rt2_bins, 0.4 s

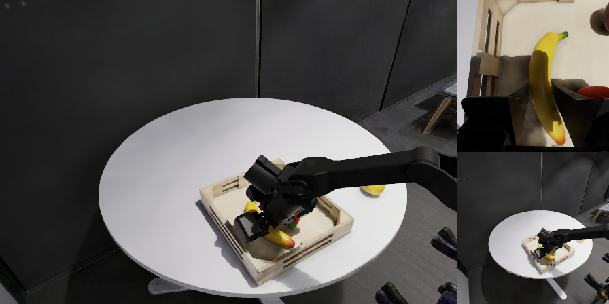R 577 207 26, 43 2 -90, -8 -100 -6, 35. Camera 215 545 600, 68 -46 -57, -58 -81 -4

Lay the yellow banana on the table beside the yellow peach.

0 127 127 137 129 127 128 205
